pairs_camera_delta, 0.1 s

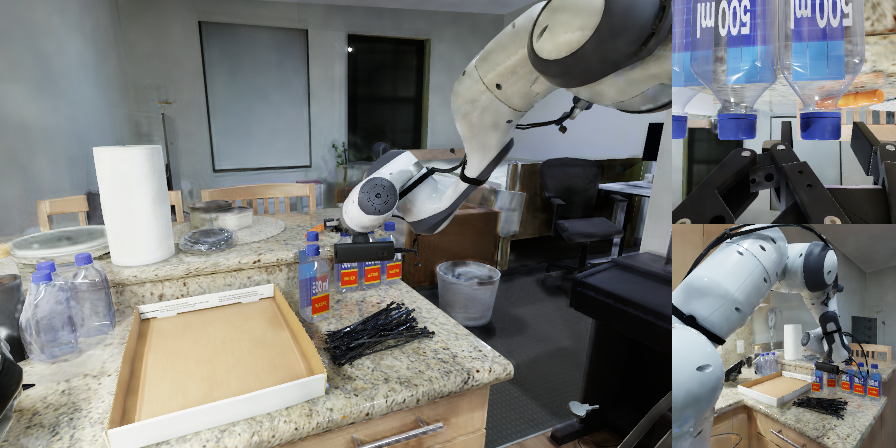R 29 14 980, -14 18 97, -99 5 -15, 47. Camera 438, -1 -97 -25

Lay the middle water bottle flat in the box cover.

position x=-5 y=+4 z=+12 rotation rx=-1.4 ry=-0.9 rz=-0.7 grip=+1
